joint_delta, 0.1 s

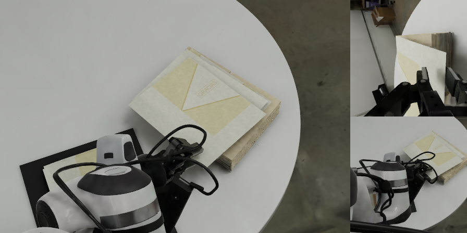R joints 86 74 -50 -123 -22 157 44, 522 92 84, 47 -74 -48, -27 40 -88, 29. Camera 1 217 1032, 54 -9 -84, -17 -98 0

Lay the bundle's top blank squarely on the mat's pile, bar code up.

R479499514520505496494503
